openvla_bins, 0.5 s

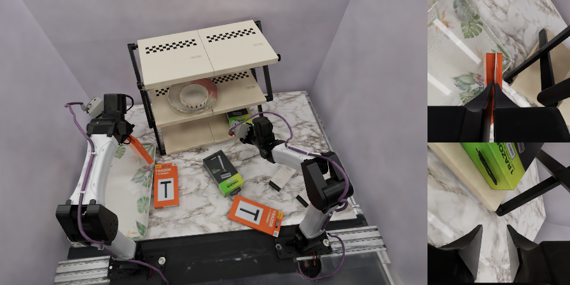R 187 -46 1061, -20 -35 92, 31 -91 -28, 31. L -335 -36 886, -42 -8 90, 59 -78 21, 2. Camera 962, -2 -55 -83

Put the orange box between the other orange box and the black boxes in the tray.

140 127 136 130 102 165 111 101 138 150 129 120 111 0
